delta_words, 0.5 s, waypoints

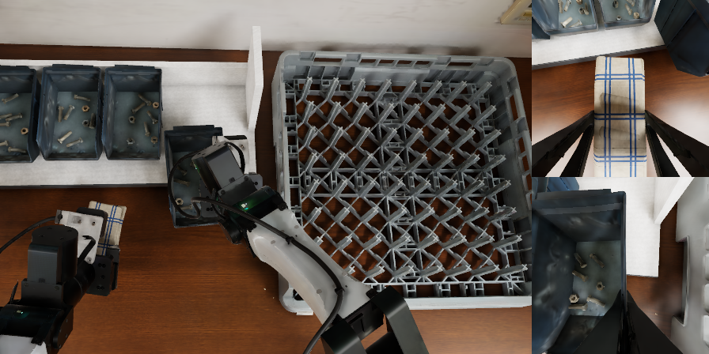R 16 873 283, -11 87 48, 99 7 11, 3. L -197 868 163, 10 82 57, 99 -3 -13, 61. Camera 953, 10 94 33, 99 -10 0

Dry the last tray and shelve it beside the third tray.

R right 4 up 2 away 10 tipaway 2 cw 3 close 3 L left 26 down 62 near 18 tipnear 11 ccw 25 tipleft 1 close 16
